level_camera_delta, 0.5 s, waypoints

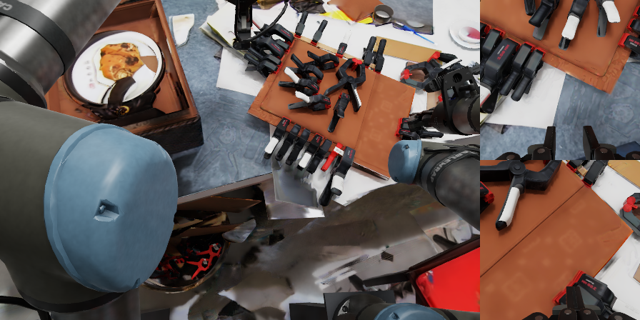R 453 651 411, -3 86 52, 92 -18 34, 0. L 23 537 552, 7 100 1, 0 1 -100, 28. Camera 768, 2 91 41, 100 -2 0

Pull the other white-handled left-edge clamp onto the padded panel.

R500500500500500500540 L491497502499500499504
